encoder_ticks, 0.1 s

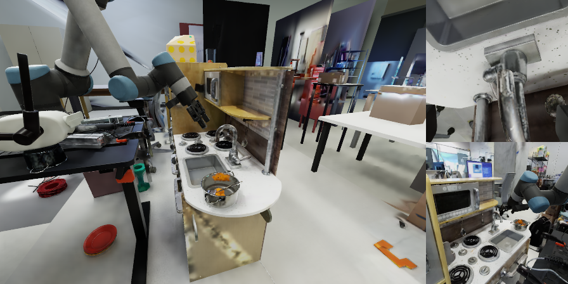R joints -207 -56 121 -188 -86 174, 624 -149 206, 52 -19 -83, 34 94 1, 85. Camera 481 -802 405, 24 89 -39, 97 -26 0
-309,1409,3424,-96,1071,4030,85

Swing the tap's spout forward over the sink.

-311,1402,3427,-94,1071,4029,85
